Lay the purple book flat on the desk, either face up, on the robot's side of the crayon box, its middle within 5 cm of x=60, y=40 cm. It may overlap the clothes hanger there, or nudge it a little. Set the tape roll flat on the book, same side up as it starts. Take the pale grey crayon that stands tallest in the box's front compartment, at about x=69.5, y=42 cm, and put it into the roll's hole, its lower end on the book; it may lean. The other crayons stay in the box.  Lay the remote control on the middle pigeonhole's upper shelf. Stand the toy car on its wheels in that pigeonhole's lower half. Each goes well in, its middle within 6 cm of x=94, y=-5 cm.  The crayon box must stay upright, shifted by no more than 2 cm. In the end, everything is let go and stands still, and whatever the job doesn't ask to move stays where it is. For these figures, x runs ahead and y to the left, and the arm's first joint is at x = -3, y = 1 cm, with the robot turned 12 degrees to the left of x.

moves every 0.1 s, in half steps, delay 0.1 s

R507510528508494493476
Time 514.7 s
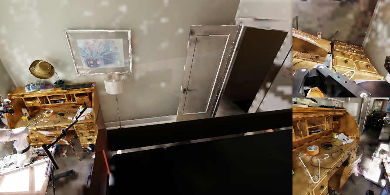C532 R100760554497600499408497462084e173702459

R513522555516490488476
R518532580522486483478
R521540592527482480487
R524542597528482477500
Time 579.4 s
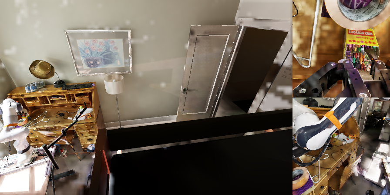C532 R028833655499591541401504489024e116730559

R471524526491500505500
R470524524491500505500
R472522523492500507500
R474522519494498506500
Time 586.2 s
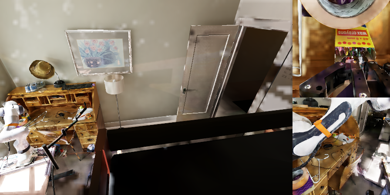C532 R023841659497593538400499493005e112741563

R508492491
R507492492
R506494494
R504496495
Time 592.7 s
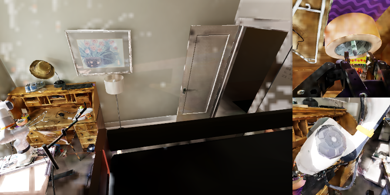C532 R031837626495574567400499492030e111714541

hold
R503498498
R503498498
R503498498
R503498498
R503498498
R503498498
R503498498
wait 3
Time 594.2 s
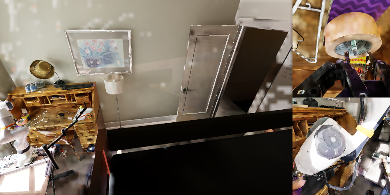C532 R031837626495574567400500492030e112714541

R511462487
R521426476
R548412475498498501540
R575408478496498500540
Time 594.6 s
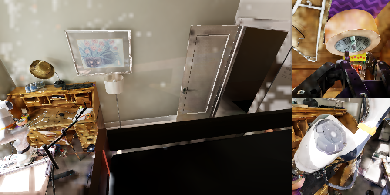C532 R032831625495574567400500492032e115711538

R601436490490498499540
R610464499488496500540
R611484505487494501536
R582496501488494503528
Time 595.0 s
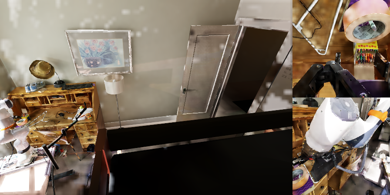C532 R046822626497576564400502492065e123703534

R576498504488494503519
R575496505488494503511
R584494509488494503500
R569492508490494503500
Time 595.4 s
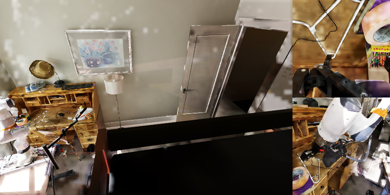C532 R058823628497580560400503490084e129700533

R572492509490494503500
R577490509489494504500
R586490513489494504500
R570490510491494505500
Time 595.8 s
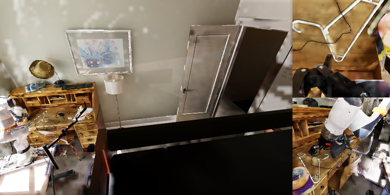C532 R069822631496583556401503489084e134699533

R573490511491494505500
R575490510490494503500
R583490512489494504500
R566490510493494504500
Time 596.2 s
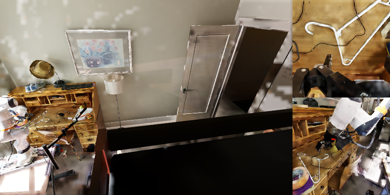C532 R081822633496586551401503487084e138697532

R569488511493494504500
R573488511493494504500
R581486513491494505500
R564486511496494505500
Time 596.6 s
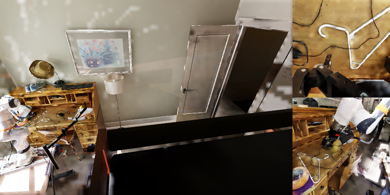C532 R093822636496589546401503486084e143696531

R565486513495494503500
R569486516495494503500
R580484519493494504500
R565484516497496502500
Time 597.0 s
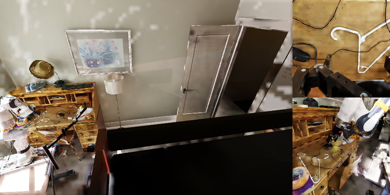C532 R106821638494591541401501483084e146695530

R570484517498496501500
R574484517496496500500
R586484522493496500500
R569484520
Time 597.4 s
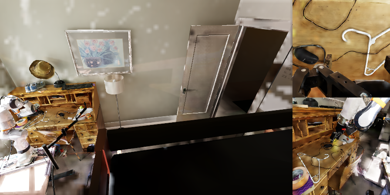C532 R115821640493593537402500481084e149694529

R573482523496496498500
R575484526495496499500
R585482532495496499500
R567482533
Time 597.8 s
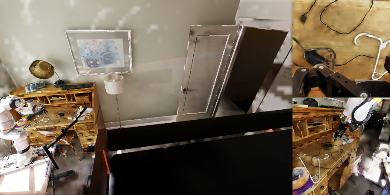C532 R127821641493594533402500479084e151694529

R571482535497496499500
R574486536
R585488539496496500500
R568490537
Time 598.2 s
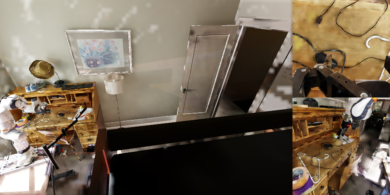C532 R138820643493595530403501477084e154694529

R571496542498496501500
R574502545500494500500
R588506548
R573506546
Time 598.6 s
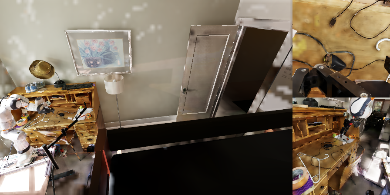C532 R149820645493596529404501474084e156695530

R575510547503496501500
R581512548503494501500
R592514551503492501500
R577512546
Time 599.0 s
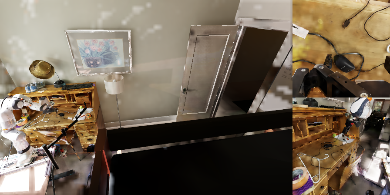C532 R159821648492596528405501470084e160696533

R581514548504496500500
R584518549504494500500
R593520550506492499500
R580516546504494500500
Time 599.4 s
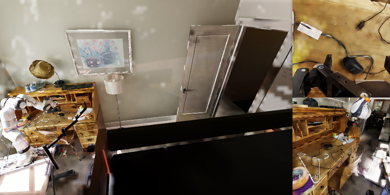C532 R170824651492595529406502466084e164698537

R583518547505494501500
R586520549507494500500
R594522552507492500500
R578518547507494500500
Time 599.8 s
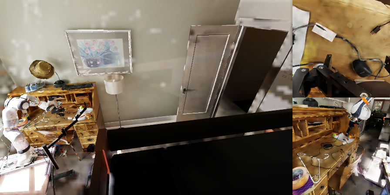C532 R181827654491595530408504462084e169701540

R581520548507494500500e541534539
R584520549508494502500e543536538
R595522549507492500500
R585518543505496501500
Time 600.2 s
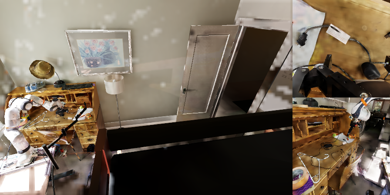C532 R191829657490594532409504458084e174704544

R592522544504496500500
R595524544506494499500
R606526547506492499500
R588522541506496499500
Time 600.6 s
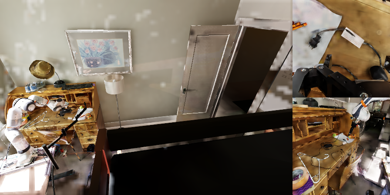C532 R202832660489594533411505454084e179708547

R594524543507496500500
R597526543507494500500
R605526546507492500500
R588522541507496500500
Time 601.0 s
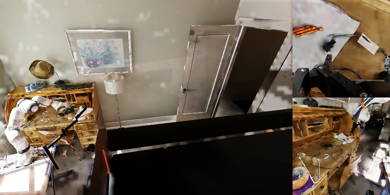C532 R213835663488593534414507450084e185713549

R591524542507496500500
R593526545507494500500
R603528547507492500500
R590524540507494500500
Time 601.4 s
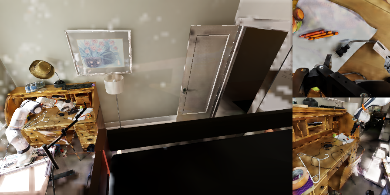C532 R224837666486593535416507447084e191719552

R596528539506494499500
R601530539506494499500
R610530543508492498500
R597528536505496497500
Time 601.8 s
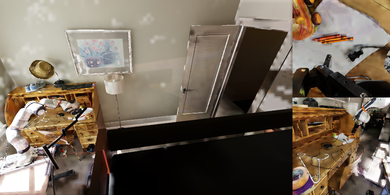C532 R234840670484591537418508443084e197726554

R602532536505494497500
R606534536505494497500
R612534537507492496500
R601532532504496495500
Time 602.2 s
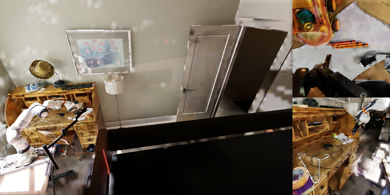C532 R246842674481590538421510439084e203735556

R595532528504496495500
R586530524504498495500
R580528523504498495500
R575526519
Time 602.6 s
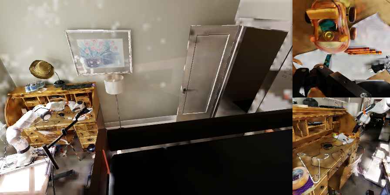C532 R253844676480590540423511437084e206743558

R569524516501498495500
R563524512
R559522510
R555522507
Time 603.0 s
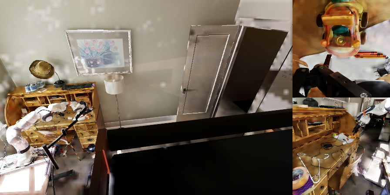C532 R258845678480589540424511436084e207749559

R554522506501502495500
R553522504
R548522503
R542520501
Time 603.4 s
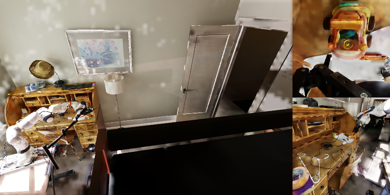C532 R261846679479589541425512435084e208753560

R537520500
R533518497499502494500
R532516495499502494500
R532516495497502495500
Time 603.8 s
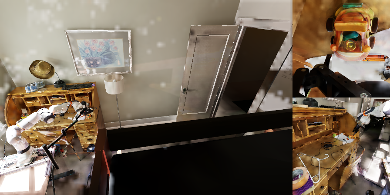C532 R262847679480589541425513435084e209756560

R528514496
R520510498
R511506498
hold
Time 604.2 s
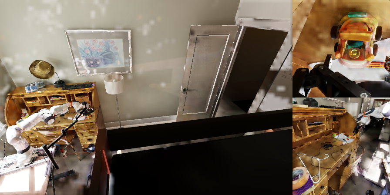C532 R266849679482590540425514435084e209759560

R498496501
R496496500
R497496499
hold
